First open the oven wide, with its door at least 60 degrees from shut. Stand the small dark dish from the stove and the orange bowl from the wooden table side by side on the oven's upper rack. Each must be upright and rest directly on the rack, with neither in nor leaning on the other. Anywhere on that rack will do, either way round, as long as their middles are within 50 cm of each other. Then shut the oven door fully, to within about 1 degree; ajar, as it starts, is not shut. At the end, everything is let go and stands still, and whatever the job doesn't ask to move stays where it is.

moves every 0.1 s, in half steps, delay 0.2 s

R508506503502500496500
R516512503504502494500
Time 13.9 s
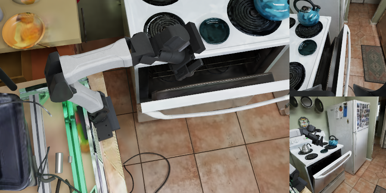C569 R540736371572566524532500405073

R516554499506502498500
R508596495505504508500
R499638488507504519500
R497654490508504523500
R501660492511504521500
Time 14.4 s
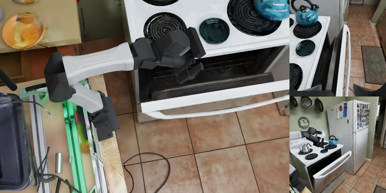C569 R542744370572565523530501405073

R502664496510504523500
R498666496510504523500
R496664494510504523500
R490656493510506523500
R486648493510506523500
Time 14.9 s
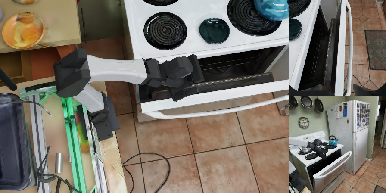C569 R539776366560577522525508404073

R488624499509504519500
R490606503509504515500
R495580510508502507500
R497562512508502501500
R497554512506500500500
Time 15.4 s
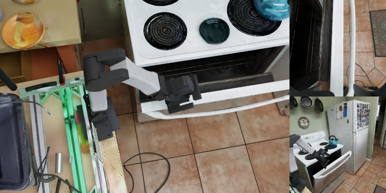C569 R536803364547586522520513403073

R495552514
R489556513504500502496
R481560513504502504495
R473560512503500508500
R471556510501500510500
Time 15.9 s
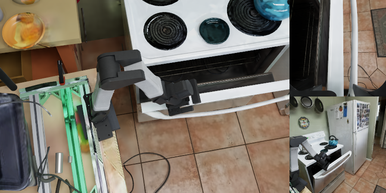C569 R537813365548585523520515403069

R473544508501500510500
R474536506501502508500
R476526504501502508500
R476522502501502508500
R478518500499500508500
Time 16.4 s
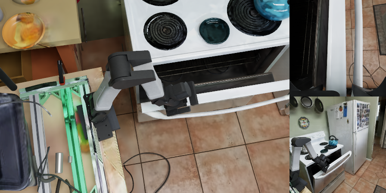C569 R535819367546586523519516403067

R478518500499500508500
R476518500499500508500
R476518500499500508500
R478516500499500508500
R484510499
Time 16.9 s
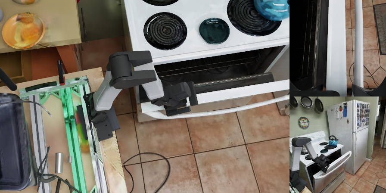C569 R535820367545586523519516403067

R492504499
R496502500
R496502500
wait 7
R509500491502500494500
R521498479507500490500
R527504464509500487500
R533508450509500485500
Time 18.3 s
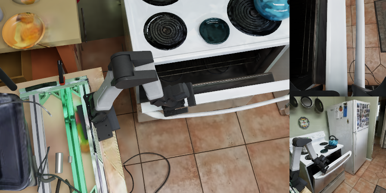C569 R532822367543587523518517403067

R532520436509498483500
R530532412503500484500
R528530412493502485500
R522540405491502487500
R516546407491500491500
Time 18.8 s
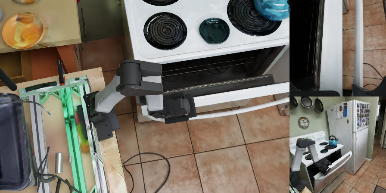C569 R535825361546581537519532407067

R513552399494502494500
R509562394496502496500
R505566398496502496500
R500566406498500498500
R496568412500500498500
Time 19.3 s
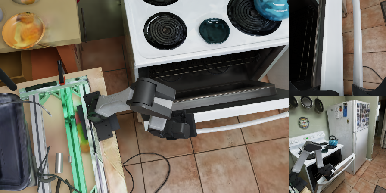C569 R537832347550576541518538409068

R494570415502500500500
R491566425502500502500
R489570429504500502500
R489572431506500502500
R488570437508502501500
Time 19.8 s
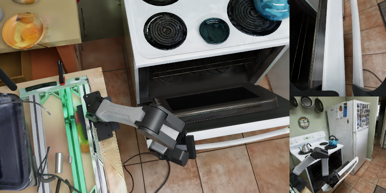C569 R540844332554571545516544412068

R486574439510502503500
R486574443510502501500
R487568451512500501500
R489568453512500499500
R493568455512502499500
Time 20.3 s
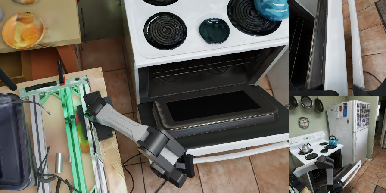C569 R541857319557566548514550415068

R497564458514502497500
R499566458514502495500
R503568456515502493500
R502548470511500493500
R500542474511500493500
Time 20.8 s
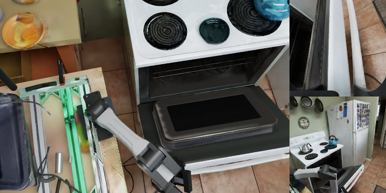C569 R542872309560561552512557419068

R499536480510500495500
R501524484512502495500
R499524486510502495500
R499520486508500497500
R505522480504500494500
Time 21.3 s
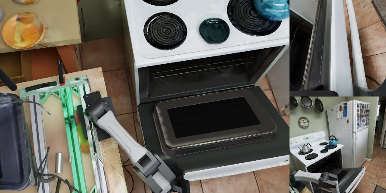C569 R543882304562557554512561422069

R505518480502498494500
R505510484500498494500
R505508482499500492500
R507506482499500492500
R509506479497500490500
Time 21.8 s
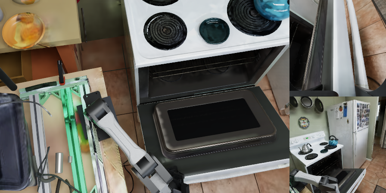C569 R543887302563555555512563423069

R510508477497500490500
R507504480497500492500
R505502484496500494500
R505498488496500494500
R505498488496500494500
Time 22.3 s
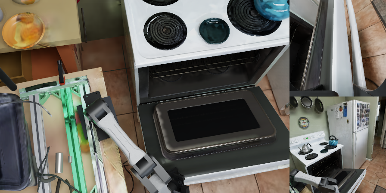C569 R544888301564554555514562423069

R505498488498500494500
R505498488498500494500
R505498488
R503498492
hold
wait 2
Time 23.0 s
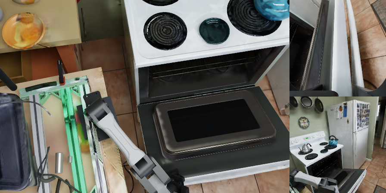C569 R545888299565553554515561422069

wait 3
R494486500504500504500
R490472497507500509500
R500448474502500504506
R514424443494500498506
R539388426483498491500
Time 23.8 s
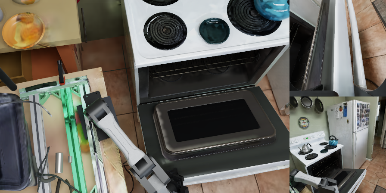C569 R543888300564552556514563424069

R564360414471496482500
R570346477477490486495
R567346543489486491494
R560360596496484498495
R552378622502484502500
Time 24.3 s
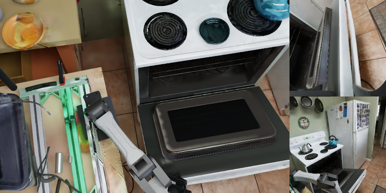C569 R547870294565554553517558420069

R544384621504488506494
R547378607502490504500
R553372600500492502495
R555368598498492502500
R553372604500492504495
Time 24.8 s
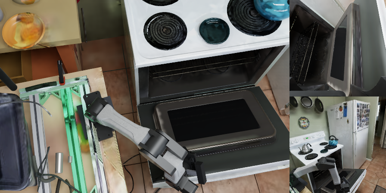C569 R551848322553554566525564427060

R545376609499492508500
R539380611499494510494
R532382612499494512500
R530382612499494512494
R528382612499494514500
